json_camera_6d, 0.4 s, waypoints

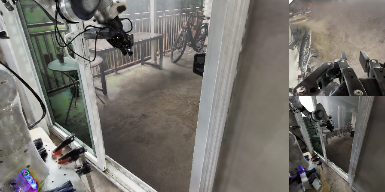R -73 -188 826, 37 61 70, -81 -15 56, 30. Camera 508, -3 -89 -46
{"arm": {"position": [-0.073, -0.188, 0.826], "rotation": [-0.450, 0.777, -0.441, -0.814, -0.153, 0.561], "gripper": 0.030}}

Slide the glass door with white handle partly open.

{"arm": {"position": [-0.213, -0.208, 0.872], "rotation": [-0.467, 0.750, -0.469, -0.825, -0.177, 0.537], "gripper": 0.040}}
